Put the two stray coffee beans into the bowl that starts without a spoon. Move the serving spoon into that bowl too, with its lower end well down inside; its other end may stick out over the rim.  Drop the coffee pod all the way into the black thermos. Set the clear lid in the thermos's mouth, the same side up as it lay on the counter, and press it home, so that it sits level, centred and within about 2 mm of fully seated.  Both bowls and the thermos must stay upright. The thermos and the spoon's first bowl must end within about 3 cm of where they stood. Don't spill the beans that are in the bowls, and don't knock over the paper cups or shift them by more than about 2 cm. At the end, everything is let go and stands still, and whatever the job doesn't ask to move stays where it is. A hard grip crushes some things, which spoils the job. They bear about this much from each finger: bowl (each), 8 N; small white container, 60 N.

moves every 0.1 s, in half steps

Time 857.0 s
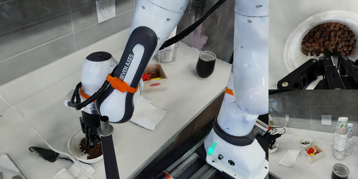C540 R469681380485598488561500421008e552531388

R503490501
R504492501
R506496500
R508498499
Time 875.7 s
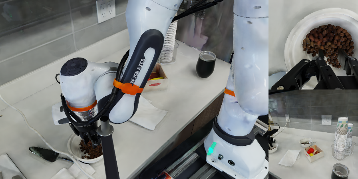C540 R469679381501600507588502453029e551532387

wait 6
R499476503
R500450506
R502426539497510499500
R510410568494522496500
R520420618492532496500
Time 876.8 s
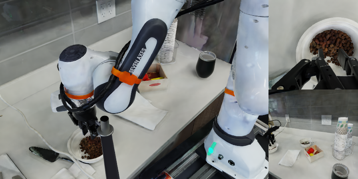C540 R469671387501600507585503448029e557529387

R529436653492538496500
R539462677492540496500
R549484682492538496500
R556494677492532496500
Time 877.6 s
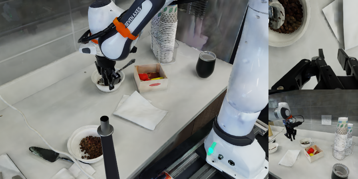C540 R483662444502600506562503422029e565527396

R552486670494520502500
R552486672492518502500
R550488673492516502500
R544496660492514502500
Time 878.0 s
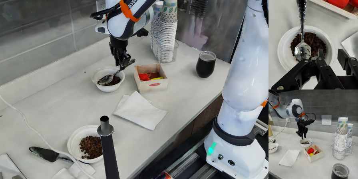C540 R493658471500600506554505416029e567528402

R539502649492512502500
R520520607492510501500
R507536571490510501500
R492536534490506501500
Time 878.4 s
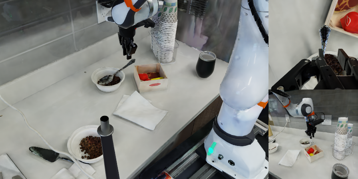C540 R499658488499600506548506412029e565530408

R487530511492502501500
R486520502494500500500
R487512500494500500500
R487510500
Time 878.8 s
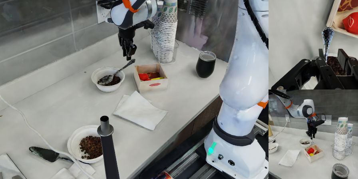C540 R499660490499600505547505412029e563531410

R487510498494500502500
R489512497
R493510498
R495506497
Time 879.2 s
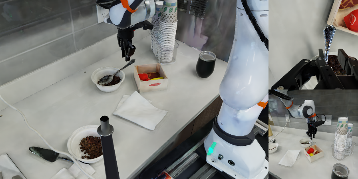C540 R498661489499600503547503412029e562532411

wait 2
R502496499
R504498501
R504498499
R504498499
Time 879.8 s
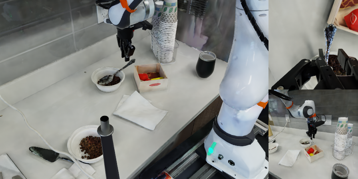C540 R497662490499600503547503412029e562532411

R504498499
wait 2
R501498497
R501498497
R503518497499500496500
R507536496496500495500
R506556498
R504570501
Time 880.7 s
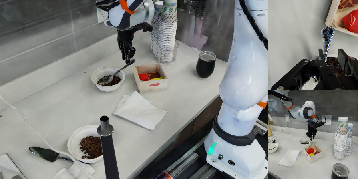C540 R498665488501600501547500412029e561533413

R501568504
R497560509
R493542511
R493524511
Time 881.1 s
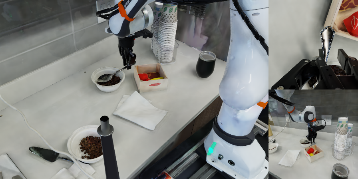C540 R499672488502600499547498412029e558536415

R491514511
R491508511
R491508511
R491508511
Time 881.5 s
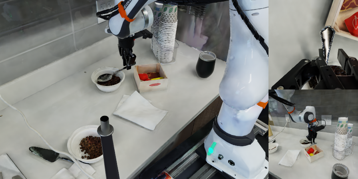C540 R499673488502600500547499412029e558536416

R492508509
R496508506
R497506503
R497504503
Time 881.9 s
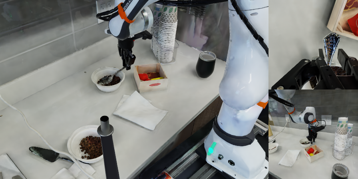C540 R498674489501600501547500412029e557537416

hold
hold
hold
hold
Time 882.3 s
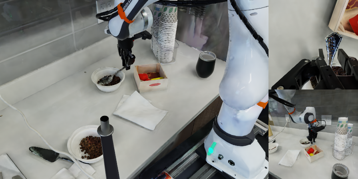C540 R498674490501600501547500412029e557537417

hold
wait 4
R501498497500500500472
R501498497500500500472
R501498497500500500475
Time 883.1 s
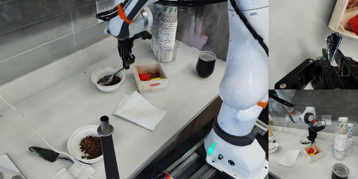C540 R498674490501600501547500412017e557537416

R502498499500500500484
R501498497500500500484
R501498497500500500484
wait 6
R501474497
R501450497
R500424487
R501408477
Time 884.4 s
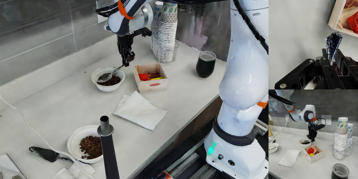C540 R497670490500600501547501412017e558535415

R492402437501484502490
R485402402501468504490
R473418359503454503490
R464430333503444503490
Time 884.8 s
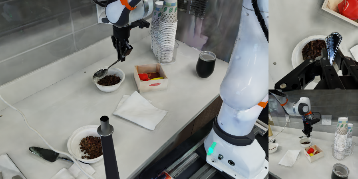C540 R492655477497600501560503420017e566529405

R450454323503434501490
R440474324504428499490
R439494326503428495490
R440508330502428493490
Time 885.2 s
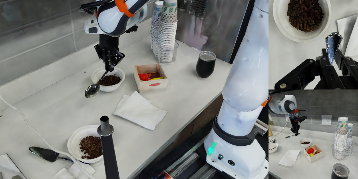C540 R480651449496600501585504447016e570525394

R449518332502432493490
R458522333502436493490
R469524334503446495490
R473526334505454496490
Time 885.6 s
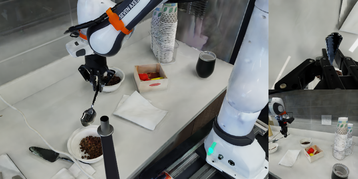C540 R473654421499600499597501476016e568525390

R482540369506460498490
R487552403506462498490
R493572454504476501490
R492588488504486501490
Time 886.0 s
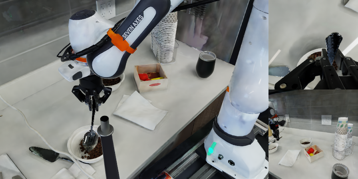C540 R471661404500600500600500493016e566526388

R492586507503494501490
R490578509
R491562511
R489550512
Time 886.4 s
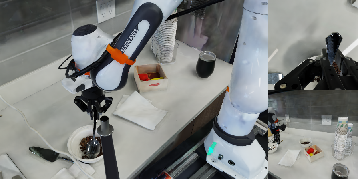C540 R472671404500600499600500496016e559528391

R491532511
R490520509
R490510509
R490506509
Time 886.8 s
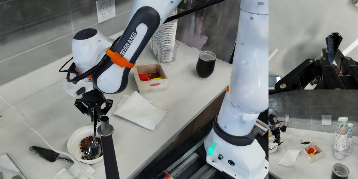C540 R472674404500600499600500496016e557529392

R490506509
R490506509
R492506507
R493506504
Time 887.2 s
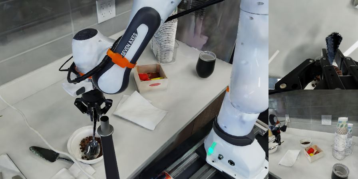C540 R471674405499600501600501495016e557529393

R494506502
R494504500
R495504497
R497502497
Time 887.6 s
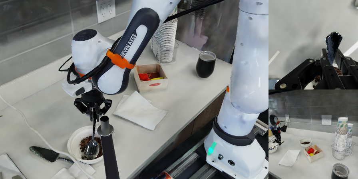C540 R471674405499600501600501495016e556530393

hold
hold
hold
hold
hold
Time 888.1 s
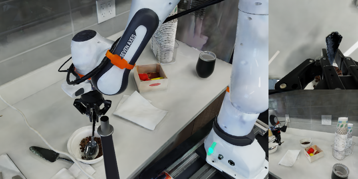C540 R470675405499600501600501495016e556530393

R502498499500500500524
R502498499500500500524
R502498499500500500524
R503498501500500500515
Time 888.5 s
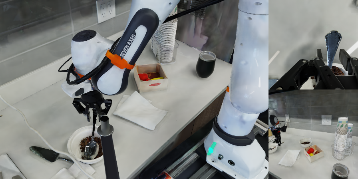C540 R470675405499600501600501495037e556530393

R503498501500500500506
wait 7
R502470499
R502444499
R502408499
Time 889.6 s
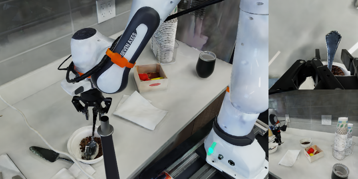C540 R470672406499600501600501494041e558529392

R505384496
R504388494
R506404492
R508440491
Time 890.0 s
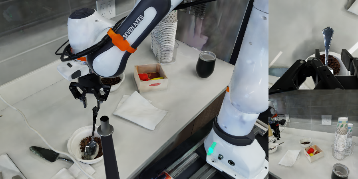C540 R470657406498600503600502494041e567525387

R508470491
R506490492497496497500
R506498492494496496500
R502500493
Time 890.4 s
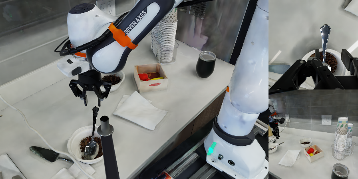C540 R471655405499600502600501495040e569525386

hold
R496498501
R496498501
R496500501
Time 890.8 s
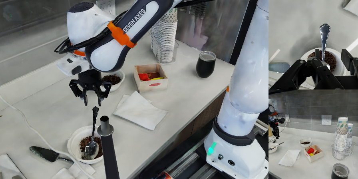C540 R471654405500600500600500495040e569525386

hold
hold
hold
hold
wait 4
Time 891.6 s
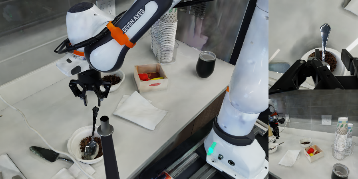C540 R471654405500600500600500495040e569525386

hold
hold
hold
hold
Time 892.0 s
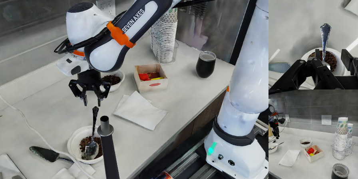C540 R470654405500600500600500495040e569525386

hold
hold
hold
hold
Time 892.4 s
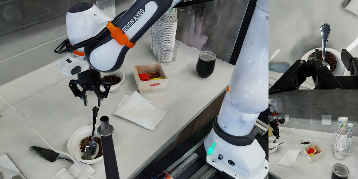C540 R470654405500600500600500495040e569525386

done
